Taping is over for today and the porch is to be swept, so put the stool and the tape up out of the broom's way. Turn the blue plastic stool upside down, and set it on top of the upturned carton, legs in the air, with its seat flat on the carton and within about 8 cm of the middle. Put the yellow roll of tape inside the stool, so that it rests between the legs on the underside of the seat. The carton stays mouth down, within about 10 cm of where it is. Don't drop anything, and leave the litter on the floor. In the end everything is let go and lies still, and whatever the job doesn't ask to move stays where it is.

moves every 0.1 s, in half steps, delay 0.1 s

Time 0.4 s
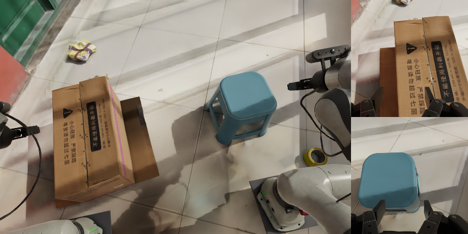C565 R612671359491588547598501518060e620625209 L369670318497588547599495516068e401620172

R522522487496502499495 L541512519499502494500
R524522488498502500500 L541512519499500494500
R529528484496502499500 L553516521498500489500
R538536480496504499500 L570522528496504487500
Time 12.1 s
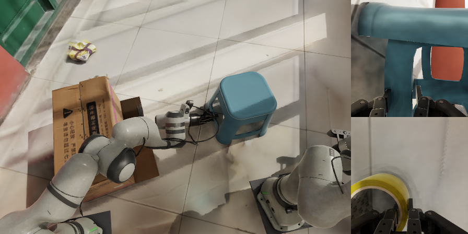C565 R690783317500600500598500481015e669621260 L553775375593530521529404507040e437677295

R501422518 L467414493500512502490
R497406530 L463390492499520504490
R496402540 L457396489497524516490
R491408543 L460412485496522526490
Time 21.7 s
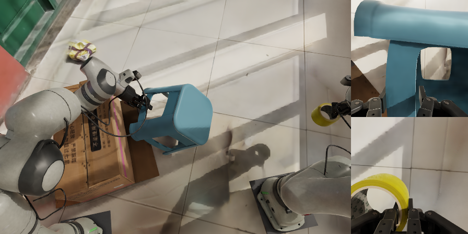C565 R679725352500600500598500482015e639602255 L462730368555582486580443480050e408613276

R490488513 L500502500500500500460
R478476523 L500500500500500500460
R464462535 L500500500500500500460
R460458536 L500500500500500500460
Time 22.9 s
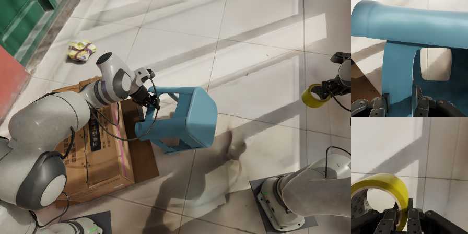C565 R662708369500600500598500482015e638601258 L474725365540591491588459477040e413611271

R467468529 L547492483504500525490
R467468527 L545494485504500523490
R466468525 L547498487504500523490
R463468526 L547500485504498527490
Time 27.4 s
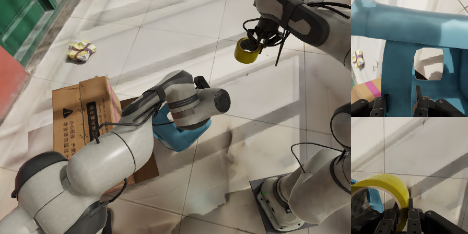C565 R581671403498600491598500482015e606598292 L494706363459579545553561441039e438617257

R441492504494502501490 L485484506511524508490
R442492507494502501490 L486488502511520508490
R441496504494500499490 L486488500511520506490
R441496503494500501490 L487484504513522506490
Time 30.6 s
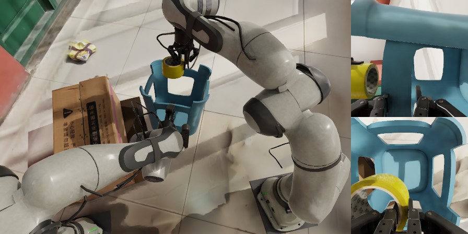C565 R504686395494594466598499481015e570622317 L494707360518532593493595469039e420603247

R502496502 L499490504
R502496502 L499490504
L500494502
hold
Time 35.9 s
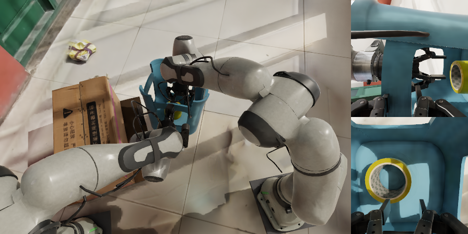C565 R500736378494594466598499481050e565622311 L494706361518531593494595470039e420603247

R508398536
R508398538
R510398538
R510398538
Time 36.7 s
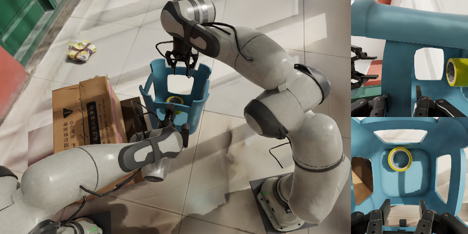C565 R503693393494594466598499481050e570621316 L494706361518531593494595470039e420603247

R498512500
R498504502
R502496500
hold
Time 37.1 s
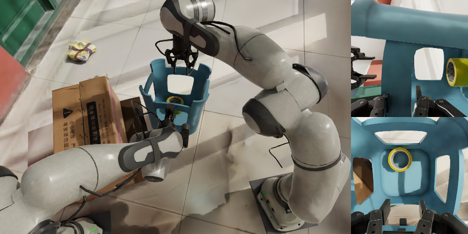C565 R503693394495594466598499481050e569623317 L494706361518531593494595470039e420603247

hold
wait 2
R519476505 L489486502
R537454508 L479472503
R545440509 L473462504
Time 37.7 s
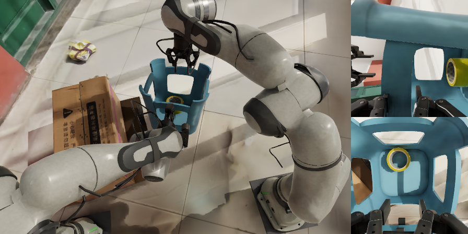C565 R505690394495594466598499481050e571622317 L493705361518530593494595470039e418602247

R553440509502500500500 L459440505500498500490
R563442508504500499500 L448422508500494500490
R571452501506500499500 L448418506500488500490
R566470493509498497500 L457432501498486500490
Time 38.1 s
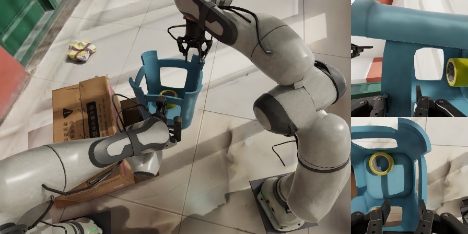C565 R518677396495595468598499480050e576616314 L484691363515530594495595471039e407598244

R558488491511498498500 L468448497498484500490
R531496495508500499500 L484470497498490500490
R537494494508500499500 L478462496498490500490
R552496492511500498500 L472454497498488500490
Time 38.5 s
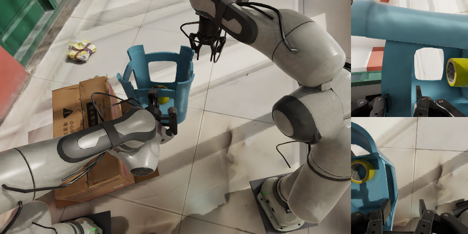C565 R528673395496596473598499481050e584608306 L478680364506531595498595469039e397596241

R567488487512500498500 L462434498500484502490
R540490490508500499500 L478458496500492500490
R535496494508500499500 L481468495498492500490
R545500495511500498500 L475460494498488500490
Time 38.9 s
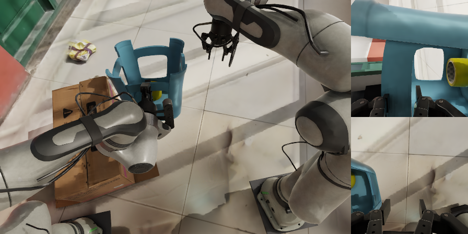C565 R539670393497598480598499481050e592602298 L472670364498531595501595469039e389595238

R571488489512500498500 L462432496498484500490
R569482485512500498500 L459430493498486500490
R560490490512500498500 L461446492498486502490
R560494490512500498500 L461448490500484502490
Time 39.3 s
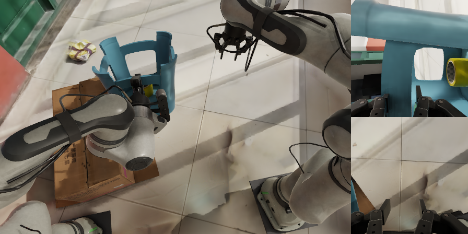C565 R552668391499599489598499480050e602598290 L463659363488533594505594468039e383595235

R539496494508500499500 L483466493500492500490
R537494494508500499500 L479464491500492500490
R547496496511500498500 L465462488498488500490
R567488489512500498500 L452444484498484500490
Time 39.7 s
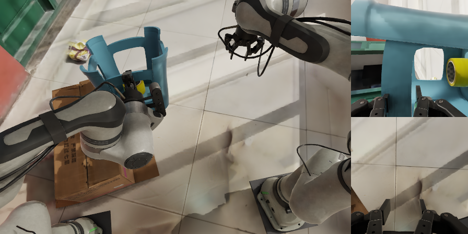C565 R561666390500600495598499481050e610596284 L456651362479533592508594468039e378596233

R542490489508500499500 L452446482498486500490
R508500499 L450456482500486502490
R491508507 L449460479500486502490
R497502506 L447464475500486500490
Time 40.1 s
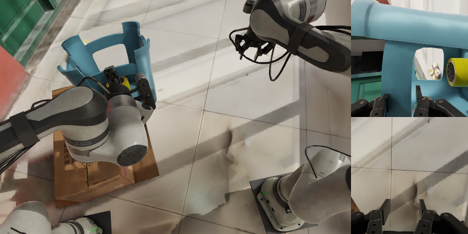C565 R568665388501600500598499481050e617595278 L445641358468534588512594468039e372597229

R502496500 L442470472498486500490
L444476473500486500490
L444482473500488500490
L442486472500486502490
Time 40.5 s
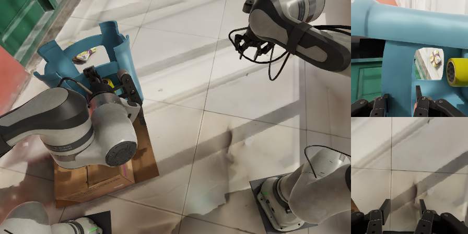C565 R568665389501600500598499480050e616595279 L432635353458535584516594469039e366599224

L438492470498486500490
L442496470500486500490
L442500470500488500490
L440506472500486502490
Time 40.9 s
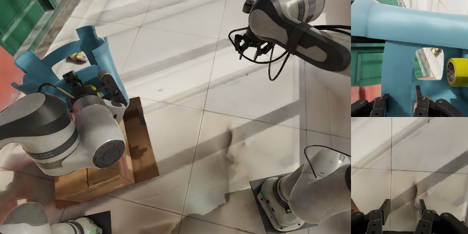C565 R568665389501600500598499480050e616595279 L418635347448537577520593469039e361601219

L439508474500486500490
L441510476500486500490
L447512477500488502490
L470506487502494502490
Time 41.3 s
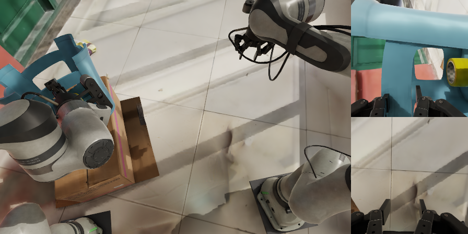C565 R568665389501600500598500480050e616595279 L404637341440538570524593471039e357603214

L477504490502496500490
L477502494502494500490
L471504493500494502490
L481504495500496500490
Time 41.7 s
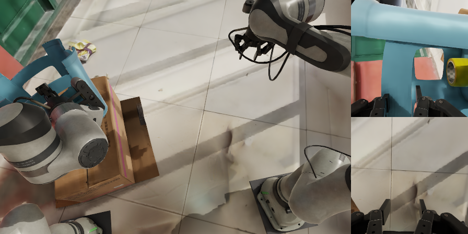C565 R568665389501600500598500480050e616595279 L397639339435537567525593472039e355605212

L487502496
L487500496502498500490
L488500498
L492500499502498502490
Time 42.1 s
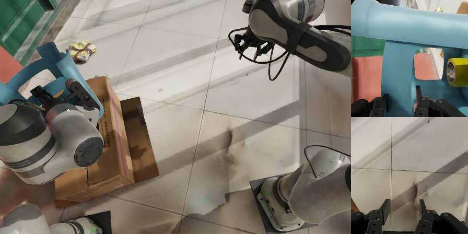C565 R568665389501600500598500480050e616595279 L393640337434538565526592472039e354605210

L492500499
L490500498500498502490
L496498499
L502496502
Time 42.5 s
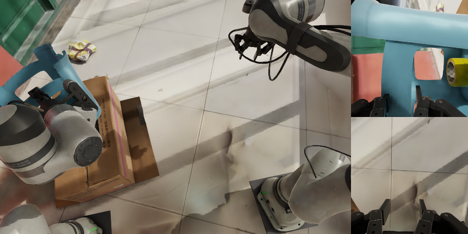C565 R568665389501600500598500480050e616595279 L390641337432538563527592473039e354606209

L506496503
L506496503
L506496503
L506496503
L504496503
L502496502
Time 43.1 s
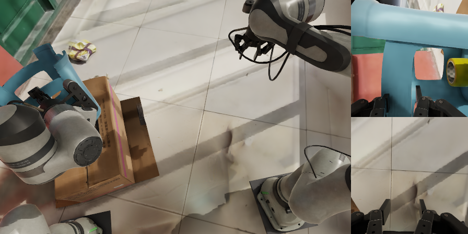C565 R568665389501600500598500480050e616595279 L391641337432538563526593473039e354606209

hold
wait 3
L508514491506500503490
L517528483507500507490
L529546470512500512490
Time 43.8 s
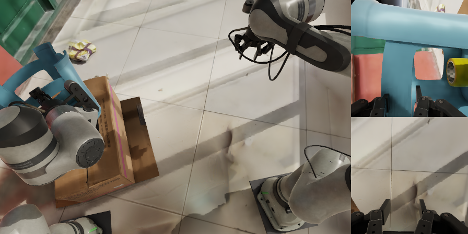C565 R568665389501600500598500480050e616595279 L392642336432535564525593474039e355605209

L532548467514498514490
L527538472512500512490
L527536470512498512490
L532536465516498515490
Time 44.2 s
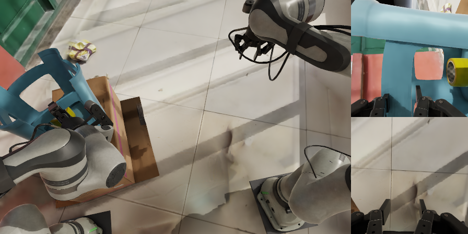C565 R568665389501600500598500480050e616595279 L399651330430523567515597483039e361602211

L528534466514498514490
L523534471512498512490
L514524476511498510490
L516524474510498512490
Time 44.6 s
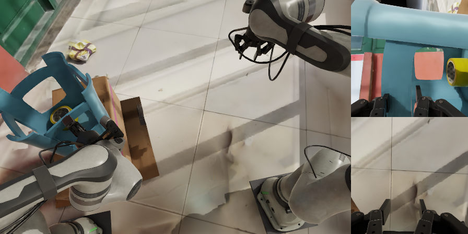C565 R568665389501600500598500480050e616595279 L405659325428510569506599492039e370599215

L513520480507498507490
L507512485505498505490
L502506486505498505490
L503510484507498505490
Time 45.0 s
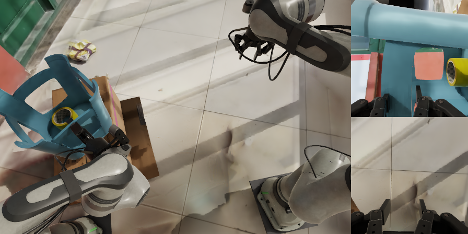C565 R568665389501600500598500480050e616595279 L408663322428503569501600496039e377597218

L502510488505498505490
L502508488505498505490
L498502489
L498502489
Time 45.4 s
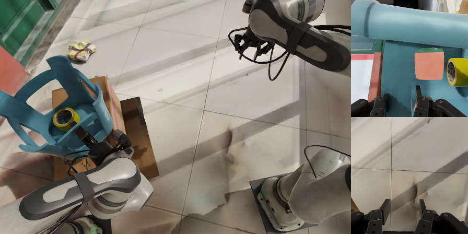C565 R568665389501600500598500480050e616595279 L410665320428499569498600499039e381596220

L500504490503498505490
L500504490503498505490
L497502491
L493496495
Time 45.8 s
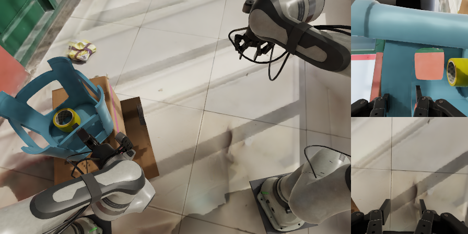C565 R568665389501600500598500480050e616595279 L411667320428497570496600501039e384595222

L493494495
L493494495
L493494495
L494496497
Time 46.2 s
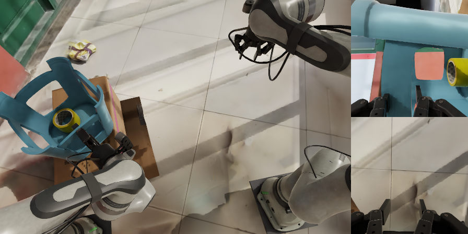C565 R568665389501600500598500480050e616595279 L411666319428497569496600501039e384595222

hold
hold
hold
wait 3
L500500500500500500539
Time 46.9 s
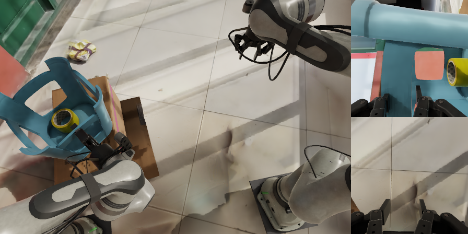C565 R568665389501600500598500480050e616595279 L410666319427497569496600501039e384595222

L500502500500500500539
L500502500500500500539
L502510500498500498532
L514508486498500498522
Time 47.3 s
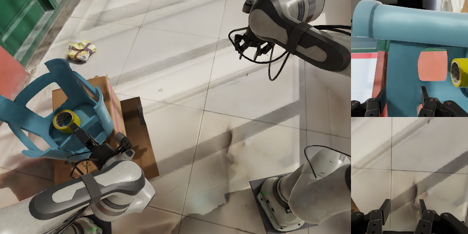C565 R568665389501600500598500480050e616595279 L410666319427496569495600502060e384595222

L529508472500500498513
L548506457
L546506455
L541506462
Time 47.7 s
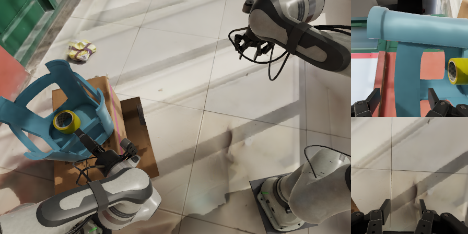C565 R568665389501600500598500480050e616595279 L417666313428496569496600502078e386595222

L520506479
L515506484
L517506483
L524504478
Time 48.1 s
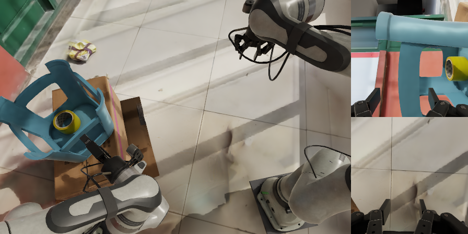C565 R568665389501600500598500480050e616595279 L422666308428496569496600502078e390595223

L517506481
L510506487
L510506489
L512506490
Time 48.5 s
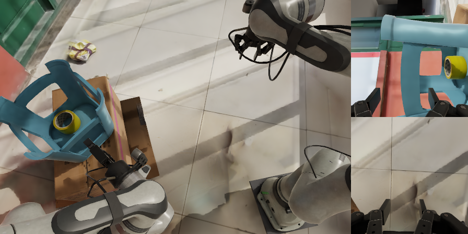C565 R568665389501600500598500480050e616595279 L425665305428496569496600502078e392595224

L512506488
L512506488
L508506491
L503506496
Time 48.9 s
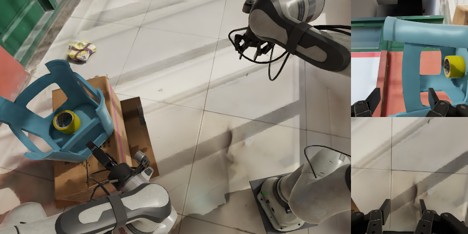C565 R568665389501600500598500480050e616595279 L427665303428496569496600502078e393595224

L498506500
L500506500
L500506500
L500508500
L500506500
hold
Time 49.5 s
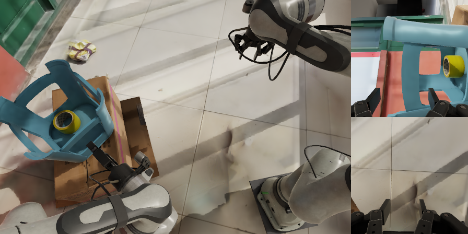C565 R568665389501600500598500480050e616595279 L427666303427496569496600502078e394595224

hold
hold
hold
hold
